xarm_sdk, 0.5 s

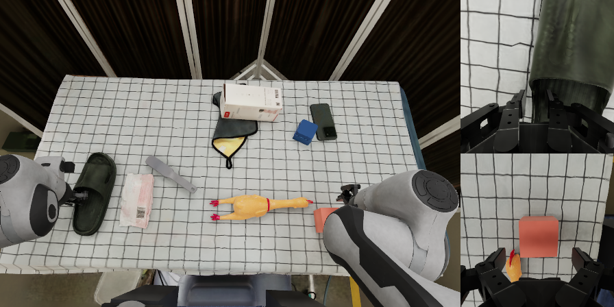R 317 -328 134, 0 0 -100, -100 -4 0, 85. L 340 477 38, -2 11 -99, 11 -99 -12, 27. Camera 216 -13 835, 36 0 -93, 4 -100 1
right.set_servo_cartesian([316.9, -328.2, 133.8, -179.9, 0.0, -87.5])
right.set_gripper_position(845)
left.set_servo_cartesian([340.4, 476.7, 38.1, -173.4, 0.1, 6.6])
left.set_gripper_position(265)

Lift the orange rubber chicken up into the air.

right.set_servo_cartesian([316.9, -328.3, 133.8, -179.9, 0.1, -87.5])
left.set_servo_cartesian([341.5, 466.5, 66.3, -173.5, -0.1, 6.2])
left.set_gripper_position(302)
